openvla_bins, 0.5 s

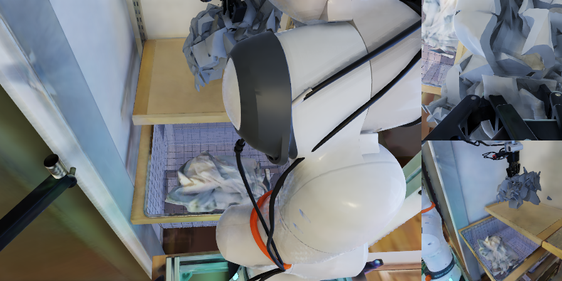R 50 -318 774, 0 51 86, -31 -82 48, 43. Camera 704, 0 -60 -80

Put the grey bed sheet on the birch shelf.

122 104 172 139 124 126 9
